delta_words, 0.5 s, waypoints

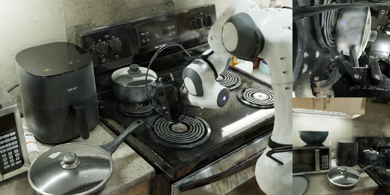R 58 710 1318, -60 29 75, -23 -96 18, 54. Camera 791, 0 50 87, 100 0 0

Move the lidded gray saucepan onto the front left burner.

R right 1 up 3 near 2 tipaway 0 close 54
